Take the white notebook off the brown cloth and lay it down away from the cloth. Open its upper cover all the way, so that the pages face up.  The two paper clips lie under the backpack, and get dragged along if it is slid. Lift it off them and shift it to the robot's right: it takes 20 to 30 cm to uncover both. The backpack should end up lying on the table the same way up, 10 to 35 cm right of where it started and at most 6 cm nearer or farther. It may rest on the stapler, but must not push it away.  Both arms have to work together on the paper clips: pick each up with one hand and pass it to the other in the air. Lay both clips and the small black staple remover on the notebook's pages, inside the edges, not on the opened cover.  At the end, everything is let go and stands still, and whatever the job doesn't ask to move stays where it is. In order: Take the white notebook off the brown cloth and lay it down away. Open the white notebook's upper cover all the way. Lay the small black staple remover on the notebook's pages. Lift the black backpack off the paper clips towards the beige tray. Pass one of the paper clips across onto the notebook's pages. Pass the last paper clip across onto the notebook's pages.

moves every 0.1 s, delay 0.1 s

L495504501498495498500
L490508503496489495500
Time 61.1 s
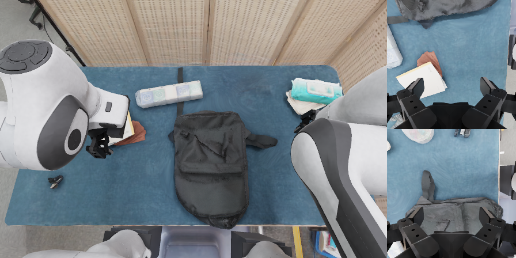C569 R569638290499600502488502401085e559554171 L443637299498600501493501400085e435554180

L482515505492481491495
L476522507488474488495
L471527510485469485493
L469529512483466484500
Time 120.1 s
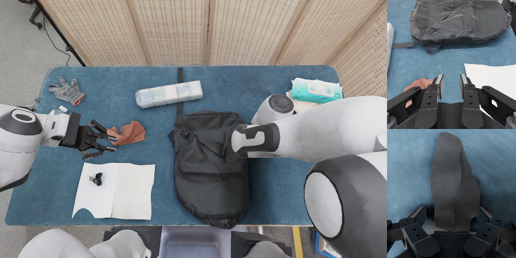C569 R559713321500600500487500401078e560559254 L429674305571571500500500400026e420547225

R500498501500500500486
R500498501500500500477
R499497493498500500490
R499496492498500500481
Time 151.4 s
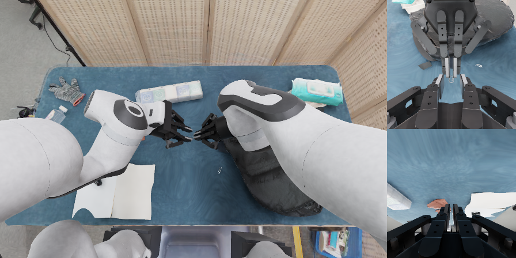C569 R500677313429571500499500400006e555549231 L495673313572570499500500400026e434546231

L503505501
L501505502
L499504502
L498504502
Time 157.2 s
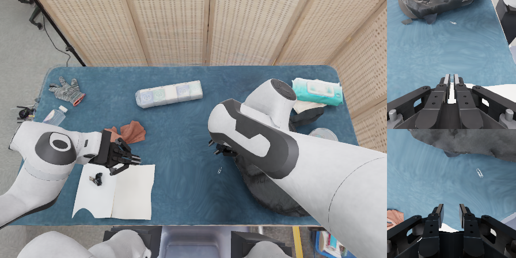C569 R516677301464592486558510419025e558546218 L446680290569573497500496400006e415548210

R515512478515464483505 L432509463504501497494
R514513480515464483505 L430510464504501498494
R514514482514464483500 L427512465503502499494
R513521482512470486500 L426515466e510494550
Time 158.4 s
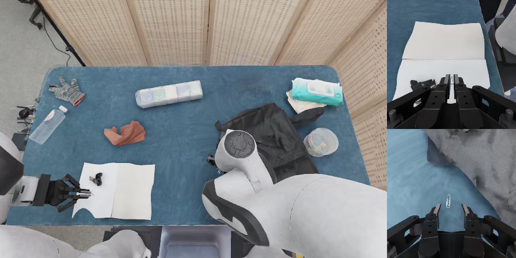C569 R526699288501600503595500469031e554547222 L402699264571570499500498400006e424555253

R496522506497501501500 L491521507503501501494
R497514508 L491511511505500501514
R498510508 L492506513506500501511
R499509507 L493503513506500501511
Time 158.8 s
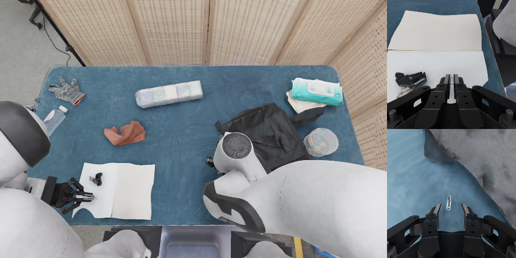C569 R525703288501600501595499469031e553549229 L401705262571570495498495400012e424561264

R499510506 L494503512506500500500
R500510505 L495503512505500500500
R500509504 L495503512505500501500
R500507502 L495504509504500501500e498503504
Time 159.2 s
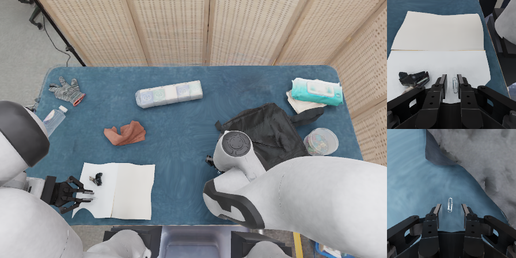C569 R525704289501600501595500469031e553549231 L401705263571570497498497400017e424562264

R499504501 L496503505
L498503501
R500497500 L499502499
R500496499 L498494499
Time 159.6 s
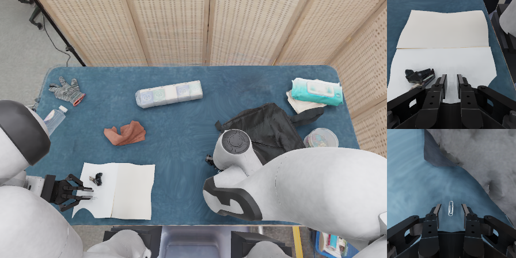C569 R524707290500600499595500468031e553550235 L400706265571571499498500400017e423562265

R500496499 L497486500
R501496499 L494471500
R501496499 L492458500
R501496499 L492447501500500500507
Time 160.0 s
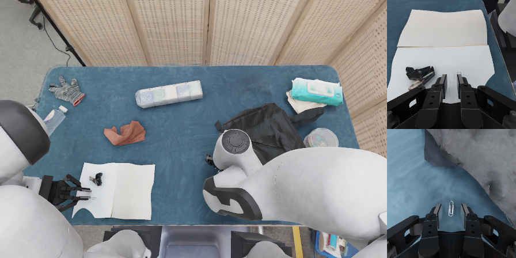C569 R524707290500600499595500468031e553550235 L398705265571571499498500400017e423562265

R501496499 L495442504500499499507
R501496499 L500449506501498499508
R501496499 L505458506e488467413
R501497498 L509472504e487477431
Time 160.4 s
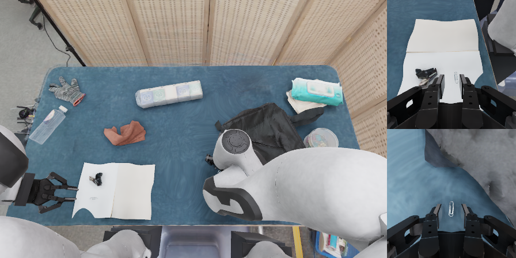C569 R524706290500600500595500468031e553550234 L392691264569572498497500400025e425554251

R501498497 L512484502
R501499496 L513492500
R501500496 L513498497
R500500497 L513500496497501499500
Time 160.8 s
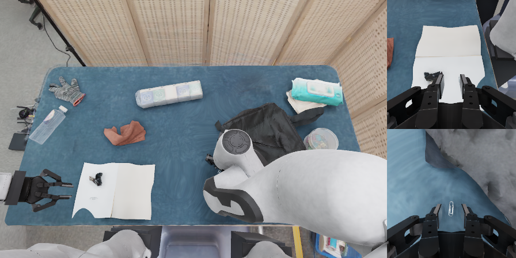C569 R525706290500600500595500468031e553550233 L392685266570571501499503400026e423550240

L512500496497501499500
L509499498
L506499501e495496481
L502498502e494496482
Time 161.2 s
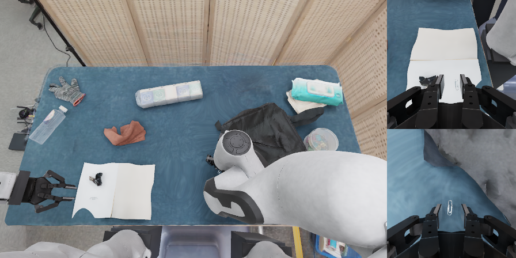C569 R525706289500600500595500468031e553550233 L394686264571571497497499400026e423550239

L500498503
L499498503
L498499500
L497501498
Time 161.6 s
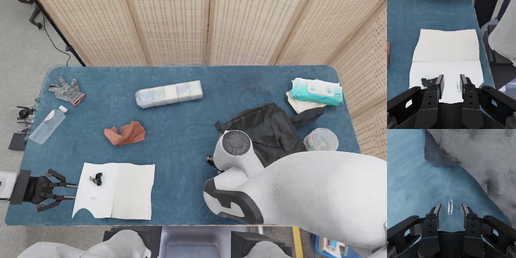C569 R525706289500600500595500469031e553550233 L395685265571570499498500400026e422549235

L498502498
L499502499
L500502499
L499502499
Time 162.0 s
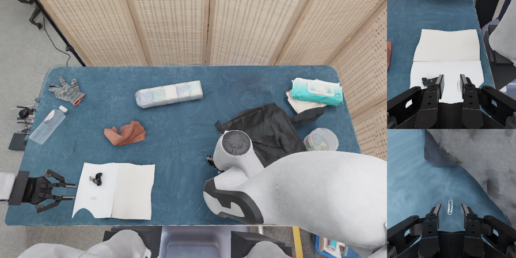C569 R525706289500600500595500469031e553550233 L395685265571570500499501400026e421549234

L499502498
L498502498
L498502498
R499502503 L498502498
R499505504500502501500 L498502498
R499507505500503501494
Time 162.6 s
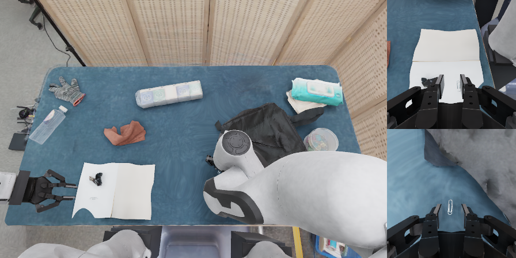C569 R525705289501600500595500469031e553550233 L395685265571570499499500400026e421549235

R499510506500504501494
R499512506500505500491 L499499502
R499514507500505500500 L499499503
R499515506499503500500 L500498503
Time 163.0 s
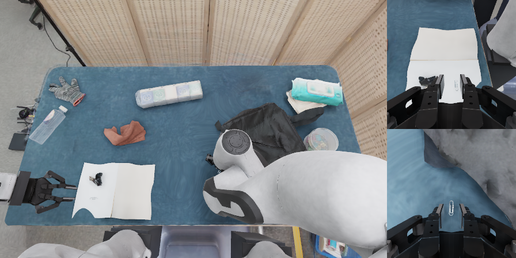C569 R524705290501600501594500465023e553550233 L395686264571571498499499400026e422549236

R499516505 L500499503
R500516505 L501499502
R500516505 L501499502
R500516504 L502499502
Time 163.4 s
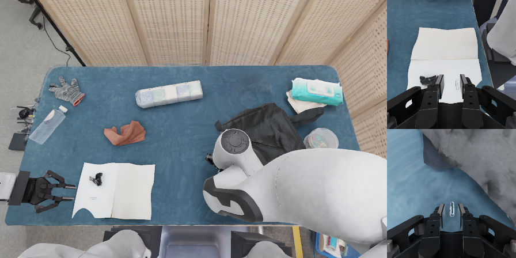C569 R524706290501600500593499464021e553550234 L394685265570571498498500400026e422549236

R500515504 L502499502
R500515504 L502499502
R500515504 L502499501
R500515504
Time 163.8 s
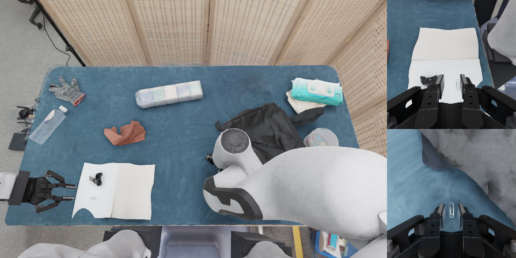C569 R524706290501600500593499463021e553550235 L394685265571571499498500400026e422549236

R499515504
R499515504
R499515505
R499515505
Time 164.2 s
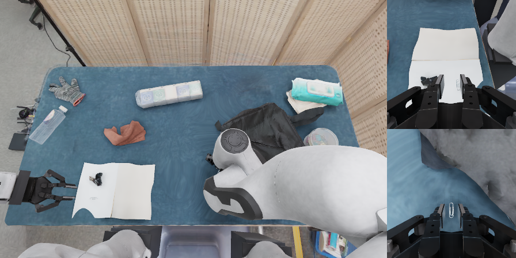C569 R525707290501600499593499463021e552551235 L394685265571571498498500400026e422549236

R499516505
R499515504
R499513501
R499509500
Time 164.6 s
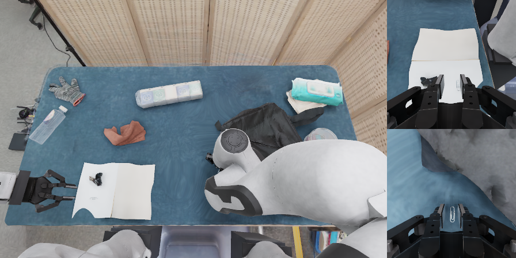C569 R525709292501600500593499463021e552552238 L395685265571571499498500400026e422549236

R499506500
R499504499
R500502499
R500500500
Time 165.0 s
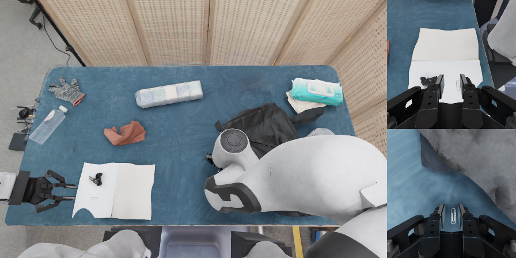C569 R524710292501600500593499463021e552553240 L394685265571571499498500400026e422549236

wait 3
R500501500
R501501499
R501502499
R501503498
R501502498
R501502498
R501503498
R501502498
R501502498
R501502498
R501502498
R502502498
R502502498
R502502498
R502502498
R502502498
R502502498
R502502498
R502501498
R502500498
R502500498
R502500498
R502500498500500500479
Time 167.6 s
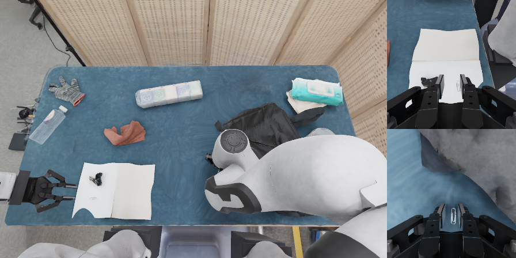C569 R524710292500600500593500464021e552553240 L395685265571570499498500400026e422549236

R502500498500500500479
R502500498500500500480
R504498497500500500494
R504498497500500500494
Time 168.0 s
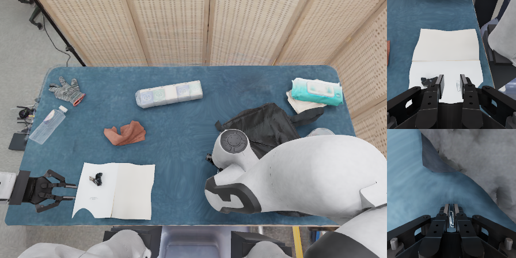C569 R524710292500600500593500464006e552553240 L395685265571570499498500400026e422549236

R504498497500500500494
R504498497
R504498497
R504498497
R504498497
R504489497
R504480497
R502465498
R501451500
R501448500
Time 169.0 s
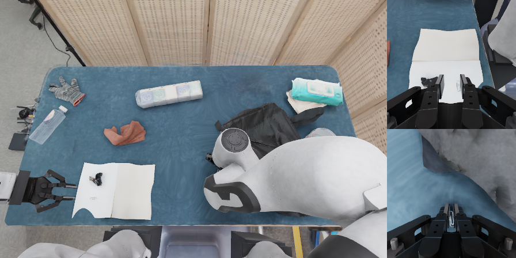C569 R524709292499600500593501462006e552552238 L395685265571570499498500400026e422549235

R498450502498503502494 L511498506
R496457503496508505494 L522496512
R494467502494511508494 L534493519
R492474503494511509494 L544490526
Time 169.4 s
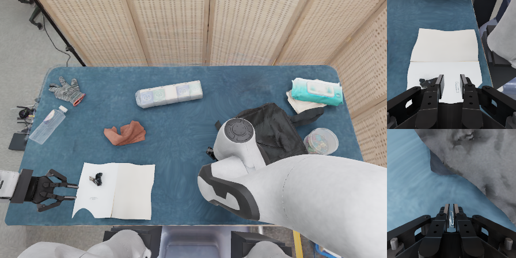C569 R523698294497600498590502456006e553548228 L397685266570571496498497400026e421548231

R490478502494511509494 L548487529504498499500
R493482500495507507494 L536489522505498499500
R492482501495507507494 L534489520504499499500
R490482502495508508494 L532490518503499500500
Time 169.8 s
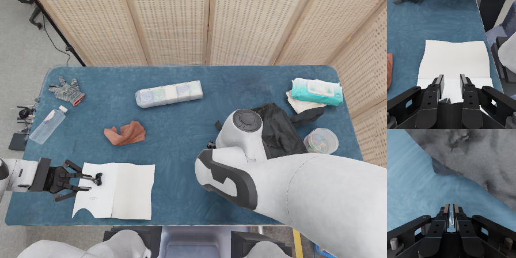C569 R522695296490599495583505445006e554548226 L410683273571570497498498400026e416548214

R488481503494509510494 L536491518
R489482502495506509494 L529494514
R488482503495507509494 L532493515
R487483504495508510494 L534493517
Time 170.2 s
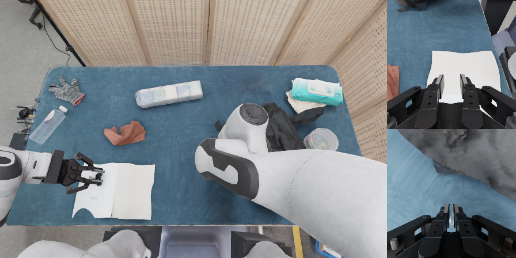C569 R520693298484598492577508436006e554548226 L420680278571571497497499400026e415549207

R485482505494509511494 L539491521
R486484504495506510494 L534492519
R486484505495507510494 L536492520
R484485505495508511494 L538492522
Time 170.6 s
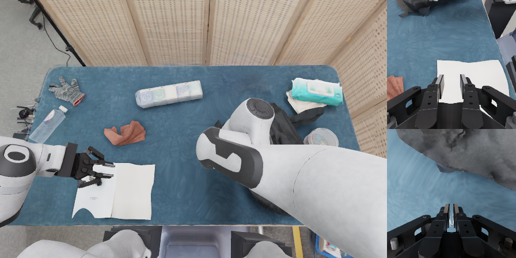C569 R518691299477597491569509428006e555548226 L429678283570571498497500400026e415549204

R483485506494509512494 L543492524
R484486505495506510494 L536494519
R483486506495507510494 L537494519
R482486507494508511494 L538493520
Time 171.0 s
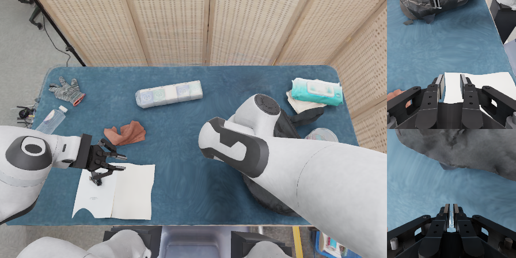C569 R517689301470595490560511421006e555548227 L439676289570571498497500400026e414549205

R480486507494510512494 L542492523
R482487506495508511494 L535494518
R481486507495509511494 L537494519
R480485507494510512494 L537493520
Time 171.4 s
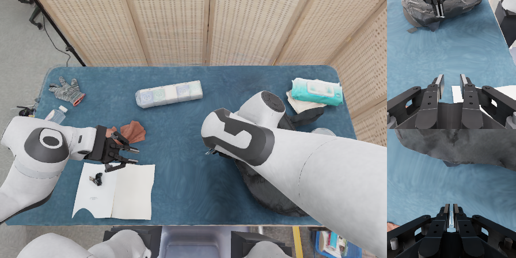C569 R515688303463592490551511415006e555548228 L450673294570571498497500400026e414549207

R478484508493511513494 L541492524e514495521
R480484507495508511494 L533494521e515495519
R480484508495509511494 L534495522
R479483509495510512494 L534497524
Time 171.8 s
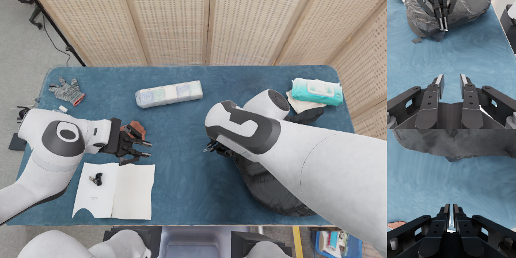C569 R513687305457590490542510410006e555548229 L460671299571570499498501400026e415549209

R477482509494511513494 L538499526
R480483508495509511494 L531503523498499502500
R479483509495509512494 L532504524498499503500
R478482509495510512494 L534505525498499503500
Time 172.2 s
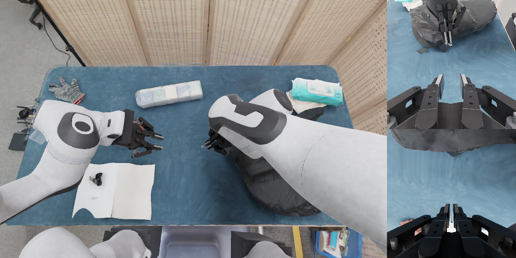C569 R511685307450586492530508405006e556549230 L472666304572569501499502400026e417548213

R477481510495511513494 L539503528498499503500
R479482508496508512494 L532505524498500503500
R478481510496510513494 L533511522498500503500
R477480511495511514494 L531516519498500503500
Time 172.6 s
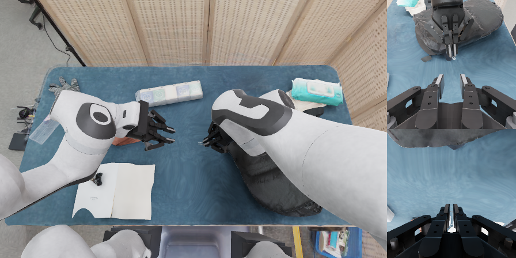C569 R509684309443582494519506402006e556549232 L481664310572569501499501400026e421547219

R476479511495511514494 L531520518499500503500
R479481509496508512494 L523519514499500503500
R480481509497507511494 L519522512
R480481508498506511494 L515523510
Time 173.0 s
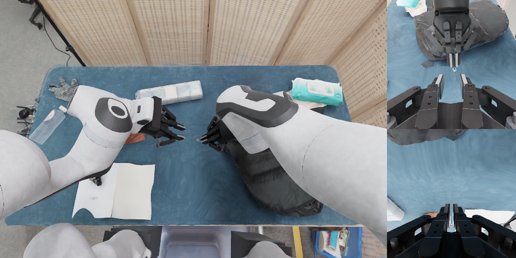C569 R506683311438578497508502400006e556549232 L489666312572570500500499400026e427546224

R480481508498506511494 L513523508
R480481508499505510494 L512522507
R481481507499504510494 L511521507502502502500
R482482506500502509494 L511519508502502502500
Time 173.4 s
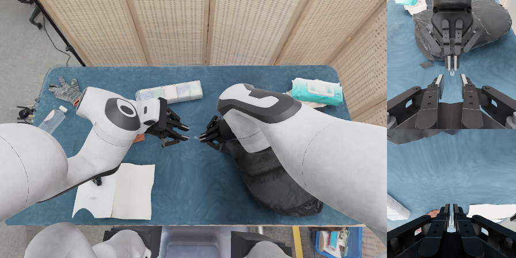C569 R505682312435576499501500400006e556549233 L492669313572570499501498400026e431546228

R483483505500501508494 L511519508502501502500
R484483505500500507494 L511519508
R484483504501500507494 L510518507502501502500
R484483504501499507494 L508517507502502502500
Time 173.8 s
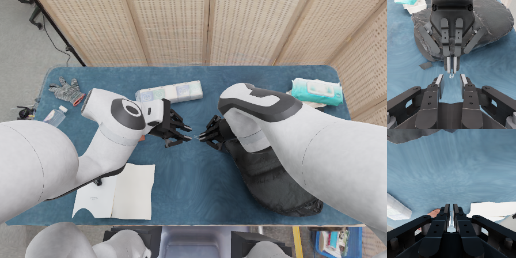C569 R505682313434575500499499400006e556549233 L494671313572570500501498400026e434546229

R487486503501499506494 L506514507502502502500
R491490502502499504494 L505513507
R496494500 L504512507
R499497498 L504511506
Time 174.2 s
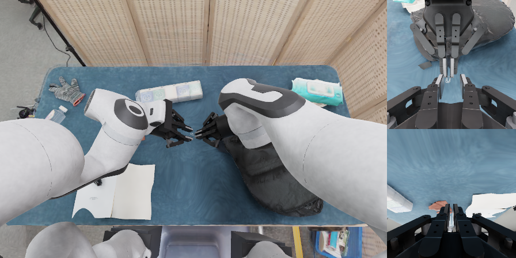C569 R501678314430571500499498400006e556549233 L495672313571570500501499400026e436546231

R500499497 L504512505
R501499497 L502510503
R501499497 L501507502
R501499497 L500503501
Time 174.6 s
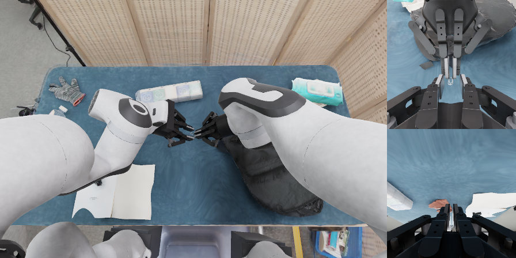C569 R500678315429571500499500400006e556549233 L496674314571571500500500400026e438547233

R501499497
R501499497 L500496499
R502499498 L500496498
R501499498 L500496498
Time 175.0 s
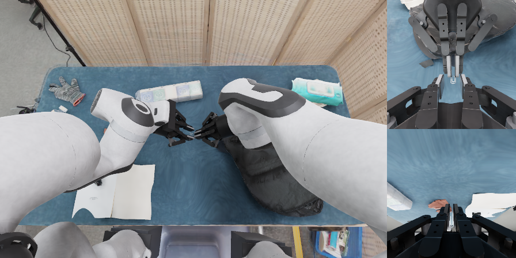C569 R500678314429571500500500400006e556549233 L496676315569572500499500400026e440547234

R501498499 L500496498
L500496498
L500496498
L500496498
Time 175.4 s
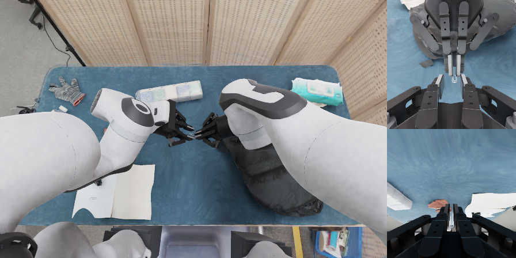C569 R501677314429571500500500400006e556549232 L496676315570572500499500400026e440547234

L500496498
L499497498
L499498498
L498499498
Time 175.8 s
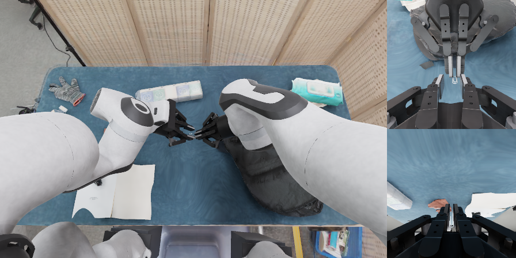C569 R501677314429571500500500400006e556549232 L497675315570571500499500400026e440547234

L499500497
L499501498
L499501498
hold
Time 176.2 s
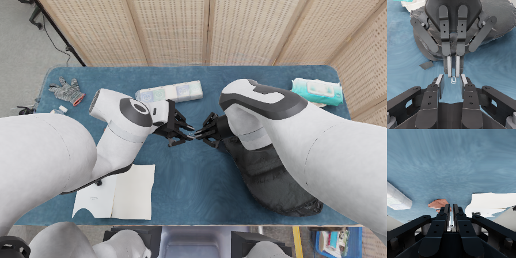C569 R501677314429571500500500400006e556549232 L496675315571571500500500400026e439547233

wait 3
L501498500
L502497499
L502497499
L502498498
